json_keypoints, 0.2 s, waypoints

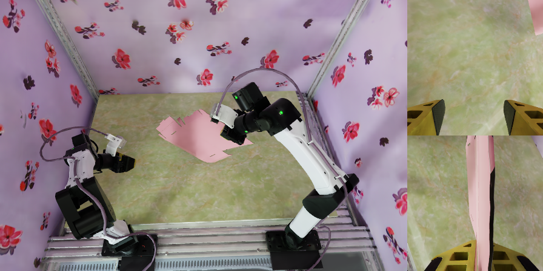R 292 -42 336, 33 48 -81, 92 -37 16, 2. L 303 322 134, 42 -59 -70, -51 -78 35, 55. Camera -150 43 986, 55 -2 -84, -3 -100 1
{"right": {"points": [251.8, -99.6, 433.7, 281.8, -37.6, 334.8, 301.5, -45.6, 338.1]}, "left": {"points": [252.4, 392.5, 217.9, 283.3, 293.0, 147.6, 321.7, 351.6, 121.3]}}

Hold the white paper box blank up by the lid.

{"right": {"points": [252.8, -99.8, 433.6, 285.8, -34.4, 338.1, 299.5, -48.6, 335.1]}, "left": {"points": [254.4, 400.9, 217.2, 264.1, 306.1, 135.0, 321.2, 353.8, 121.5]}}
